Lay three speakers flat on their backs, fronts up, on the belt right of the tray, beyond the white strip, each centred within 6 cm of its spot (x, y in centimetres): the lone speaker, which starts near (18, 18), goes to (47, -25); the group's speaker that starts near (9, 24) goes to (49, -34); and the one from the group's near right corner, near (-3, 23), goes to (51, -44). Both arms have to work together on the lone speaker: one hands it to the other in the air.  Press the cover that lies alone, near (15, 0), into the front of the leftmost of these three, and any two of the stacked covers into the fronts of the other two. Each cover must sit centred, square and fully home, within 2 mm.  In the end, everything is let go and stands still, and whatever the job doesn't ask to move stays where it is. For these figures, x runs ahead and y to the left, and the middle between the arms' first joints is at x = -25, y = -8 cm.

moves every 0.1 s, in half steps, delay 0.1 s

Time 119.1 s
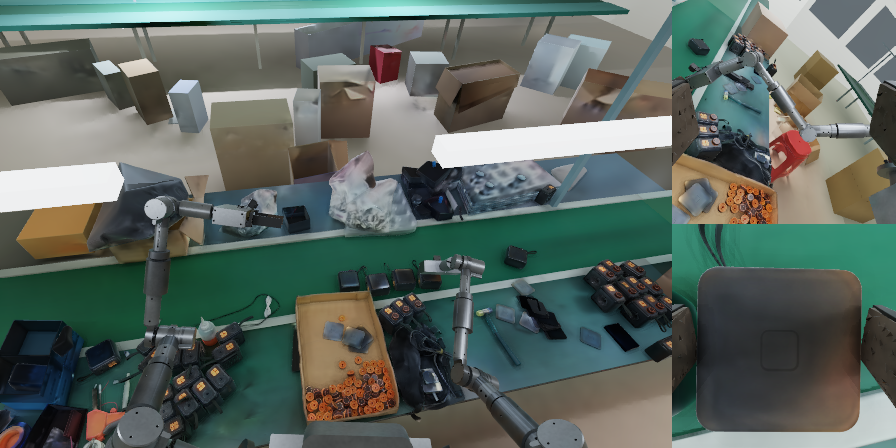C546 R611801468501587549600499499074e599752341 L468678417599515498508436423078e384732357

R504510505
R503510503
R504510501
R504510501
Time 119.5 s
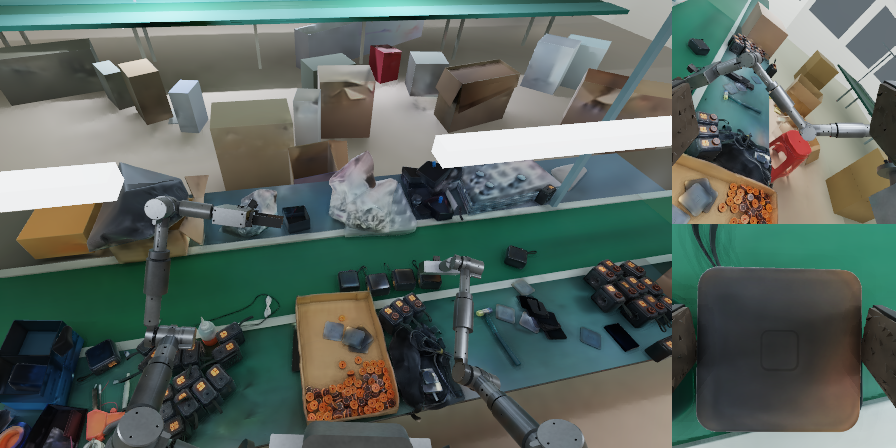C546 R611803469501587550600499499074e600751341 L468678417599515498508436423078e384732357

R503508501
R503508501
R503508503e515504500
R503506501e516504499
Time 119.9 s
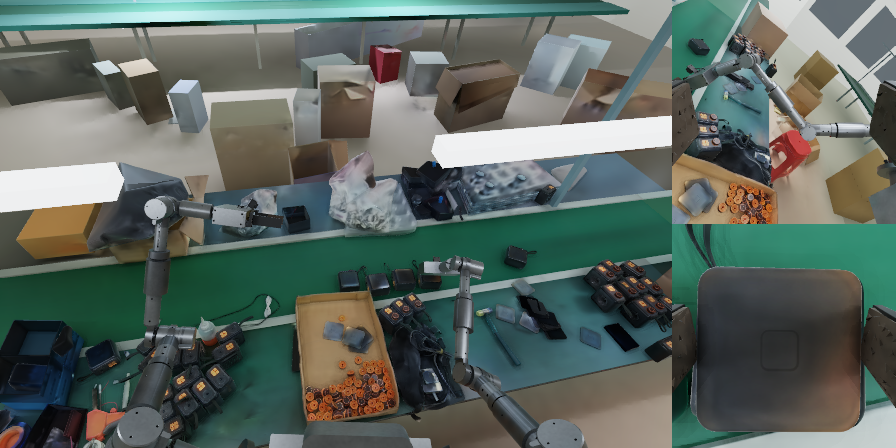C546 R612804469501587550600500499074e601752341 L468678417599515498508436423078e384732357

R502502499500500500514
R500500500500500500505
hold
hold
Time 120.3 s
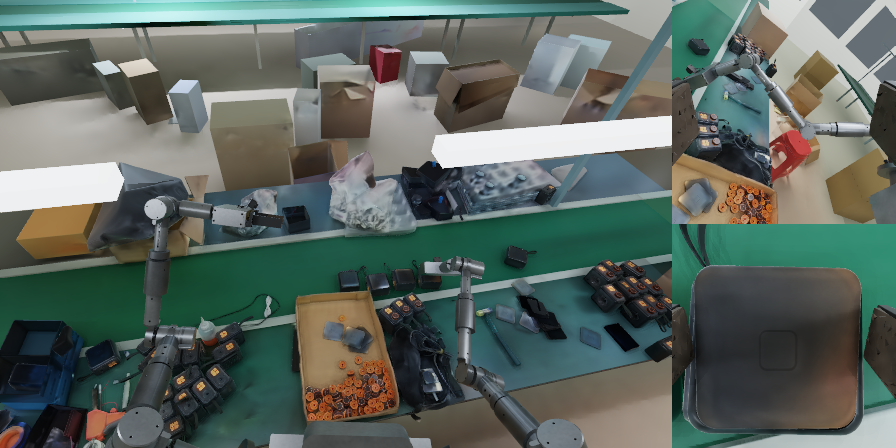C546 R612805469501587550600499499078e602752341 L468678417599515498508436423078e384732357

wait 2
R500494500
R500488500
R500484500
R500484500
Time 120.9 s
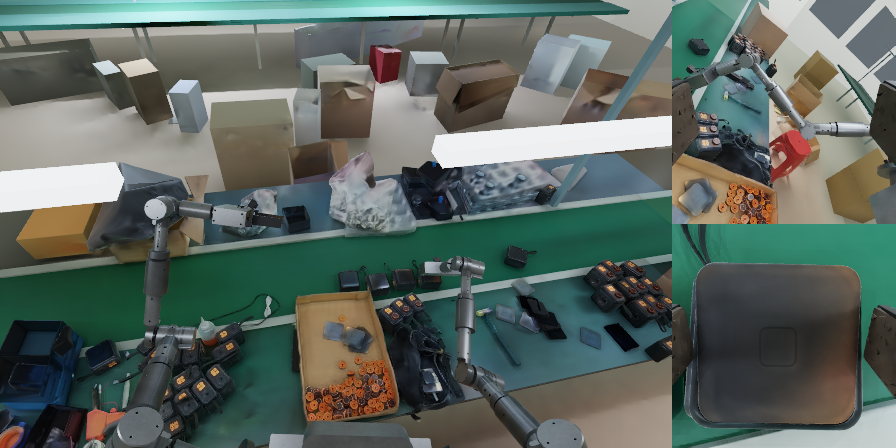C546 R612803469501587549600500499078e602752341 L468678417599515498508436423078e384732357

R500490500
hold
hold
hold
